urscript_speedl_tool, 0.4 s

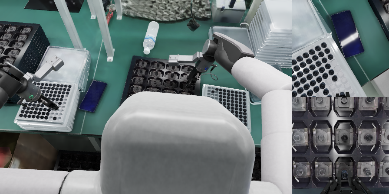R 199 863 597, -21 98 4, 20 0 98, 13. L -372 775 426, 12 98 17, 83 0 -55, 13. Camera 903, 0 85 52, 100 0 0

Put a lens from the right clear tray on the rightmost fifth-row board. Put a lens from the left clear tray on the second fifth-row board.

speedl(in_tool([-0.004, -0.004, 0.004, -0.34, 0.00, 1.54]), a=5) # right
rq_move(224) # right
speedl(in_tool([0.000, 0.000, 0.000, 0.00, 0.00, 0.00]), a=5) # left
rq_move(223) # left
